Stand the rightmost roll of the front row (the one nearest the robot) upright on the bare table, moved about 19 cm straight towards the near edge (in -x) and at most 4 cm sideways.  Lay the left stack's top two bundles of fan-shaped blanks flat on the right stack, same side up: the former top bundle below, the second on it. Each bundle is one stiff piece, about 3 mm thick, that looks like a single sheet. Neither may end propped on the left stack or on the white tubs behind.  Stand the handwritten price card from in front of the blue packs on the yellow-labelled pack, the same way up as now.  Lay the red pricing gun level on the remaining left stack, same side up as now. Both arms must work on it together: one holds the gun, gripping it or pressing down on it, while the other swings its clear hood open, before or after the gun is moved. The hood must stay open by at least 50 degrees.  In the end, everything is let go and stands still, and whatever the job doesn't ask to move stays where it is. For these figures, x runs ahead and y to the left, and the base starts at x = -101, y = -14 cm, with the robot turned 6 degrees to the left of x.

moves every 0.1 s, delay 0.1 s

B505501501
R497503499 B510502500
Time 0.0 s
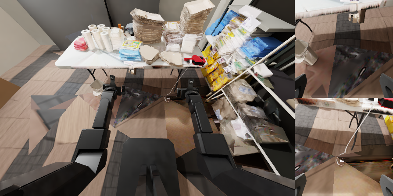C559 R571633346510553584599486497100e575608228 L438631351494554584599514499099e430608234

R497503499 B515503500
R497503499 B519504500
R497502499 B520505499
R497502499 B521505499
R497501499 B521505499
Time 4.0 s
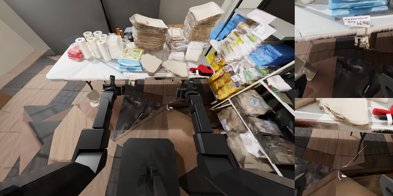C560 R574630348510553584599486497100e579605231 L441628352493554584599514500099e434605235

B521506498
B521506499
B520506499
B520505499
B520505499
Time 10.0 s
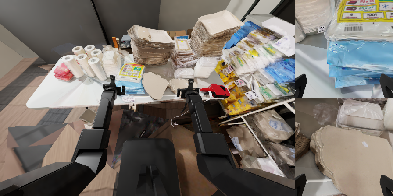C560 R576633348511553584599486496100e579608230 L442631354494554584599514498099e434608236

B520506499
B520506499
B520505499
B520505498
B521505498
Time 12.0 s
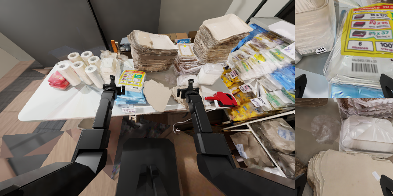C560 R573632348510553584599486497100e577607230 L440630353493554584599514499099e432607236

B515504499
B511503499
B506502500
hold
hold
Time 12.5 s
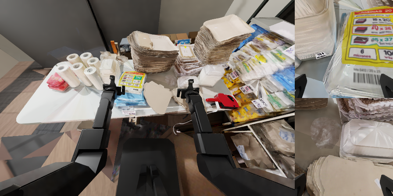C561 R575632347510553584599486497100e579607229 L441630351493554584599514499099e433607233

hold
L505498491497507502460
L510495481494515504460
L507489475495517506469
L505491472495517507489
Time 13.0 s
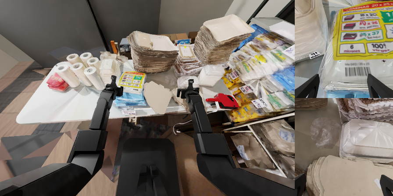C560 R575630347509553584599486498100e580605229 L444627347502559581598516486059e430604231

L512491473494518505500
L512491474494518506500
L510492475495517506500
L510494473494517506500
L511497472493518506500
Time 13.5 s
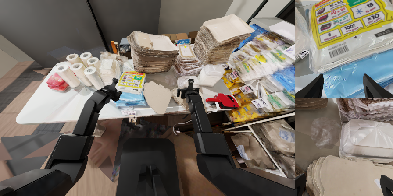C560 R575630347509553584599486498100e580605229 L449623335520569570587521455053e416599227

L512497473494518505500
L510499473494518506500
L511500472493518506500
L510501472493518506500
L511501474494518505500
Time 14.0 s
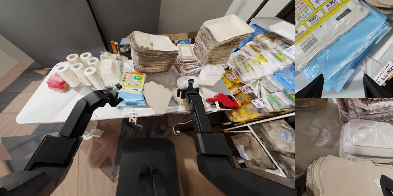C560 R575630347509553584599486498100e580605229 L456623320534580549563519425053e405592228

L511501475494518505500
L510501477495517506500
L509500481496518505500
L510502482495518505500
L505508487495517506500
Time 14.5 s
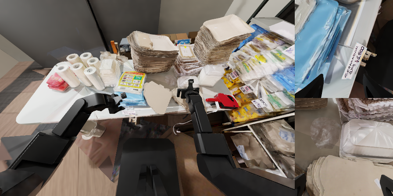C560 R575630347509553584599486498100e580605229 L461626307539587529538514408053e399587231

L506512489494518505500
L500518494493516506500
L497519499495513505500
L496516500496509504500
L496514501496506504500
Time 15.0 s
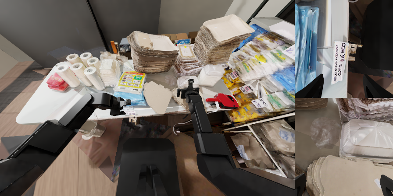C560 R575630347509553584599486498100e580605229 L465632301539592509508506401053e397584240

L497512503497506503500
L497509505498505502500
L498508504498504502500
L500508503498504502500
L502508504499504502500
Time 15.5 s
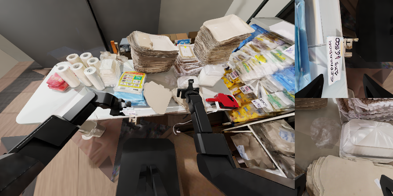C560 R575630347509553584599486498100e580605229 L463637300535594501498501400053e398583245

L503508504499504501500
L503505503
L501502504
L502500504
L502500504
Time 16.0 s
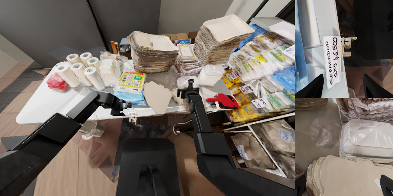C560 R575630347509553584599486498100e580605229 L463639300534594498494500400053e399583247

L502500504
L502500503
L502499502
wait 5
L502514505
L504527509500498500500
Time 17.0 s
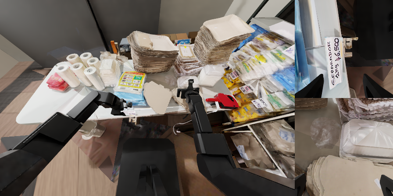C560 R575630347509553584599486498100e580605229 L463640301533594498493501400053e400584248

L505521506498496499500
L501519503499497500500
L497520504
L499520503
L500512502
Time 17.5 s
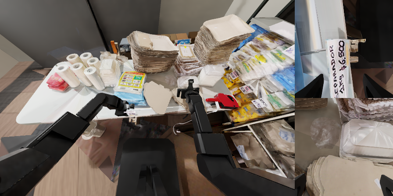C561 R575632347510553584599486497100e579607229 L465653304534594498494500400053e404589250

L499509501
L498511501
L499511499e499498504
L500510500e499498504
L496508500
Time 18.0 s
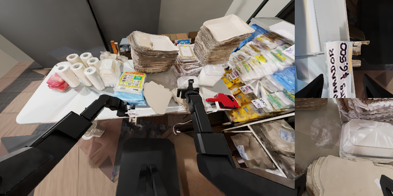C561 R575632347510553584599486497100e579607229 L466658305535594498495500400053e405590252

L495508500
L496507499
L497506500
L498505500
L499503501500499500460
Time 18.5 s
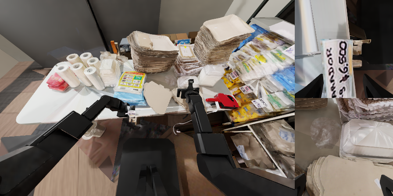C561 R575632347510553584599486497100e579607229 L465661305534594498495500400053e405589253

L499502500500499500460
L499501500500499501470
L499501499500500500490
L500501499500500500490
L498501499500500501490
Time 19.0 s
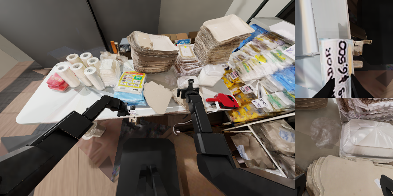C561 R575632346510553584599486497100e579607229 L465661305534594499496500400019e406590253

hold
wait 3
L499478499500498500490
L499456499500496500490
L501443503502496498490
L497445499502497500490
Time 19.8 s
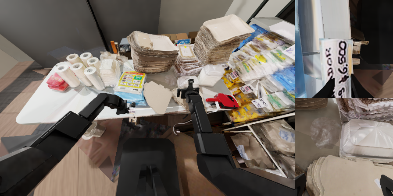C561 R575632347510553584599486497100e579607229 L466650306534594498500498400019e405589252

L495451511502495501490
L497453521502494500490
L498467535503494500490
L498479542504495501490e497481532
L499492538501494501490e500483531
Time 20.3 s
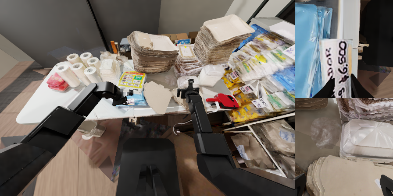C561 R575632347510553584599486497100e579607229 L467628317535594505512500401019e402584257

L495499536500494502490
L494501538499493501490
L499503539499493500490
L503501525500496500490
L501501524499496500490e506490520
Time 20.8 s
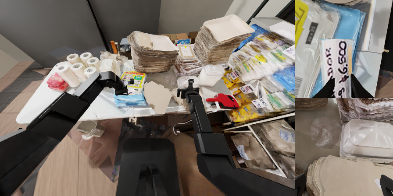C561 R575632346510553584599486497100e579607229 L465628332533594508521501402019e405580268

L499502530499495500490e508487524
L497499541500493502490
L501498526500495500490
L503501523499496500490
L500504529499495500490
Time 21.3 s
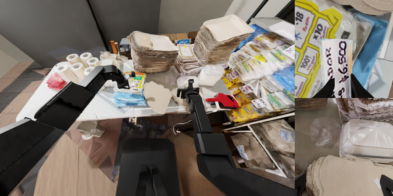C560 R575630347509553584599486498100e580605229 L466626345532594511530501405019e410573277

L501499537500494500490
L501497526500496500490
L499506517499497500490
L498513514499497501490
L500510514498497501490
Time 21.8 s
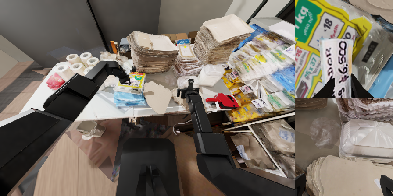C560 R575630347509553584599486498100e580605229 L466628357532594513537501407019e416569285

L501505514
L500502510500499500490
L499504504
L499507501
L500509500
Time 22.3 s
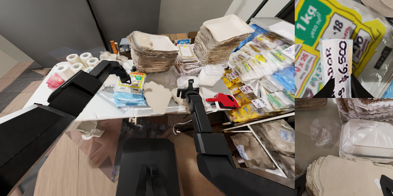C560 R575630347509553584599486498100e580605229 L465631361532594514539500408019e420567289

L501508501
L502507501
L501505502
L501503502
L501503500
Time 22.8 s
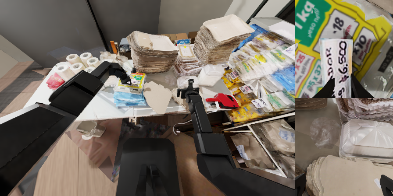C560 R575630347509553584599486498100e580605229 L466634362532594514539500408019e421567290

L501503499
L501503499
L501503499
L501503499
L501503499
L501503499
L500503499
